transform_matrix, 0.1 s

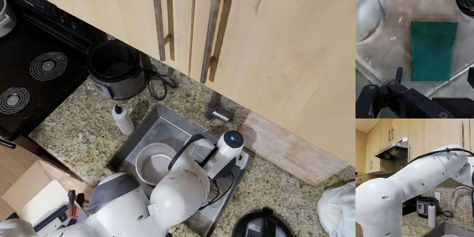R 678 -198 77, 2 -1 -100, 53 85 0, 88. Camera 328 -242 1135, 34 29 -89, 65 -76 0
matrix: -0.849 0.528 0.021 0.678 0.528 0.849 -0.009 -0.198 -0.023 0.004 -1.000 0.077; gripper: 0.088

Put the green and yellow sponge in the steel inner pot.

matrix: -0.849 0.528 -0.003 0.675 0.528 0.849 0.007 -0.193 0.007 0.004 -1.000 0.066
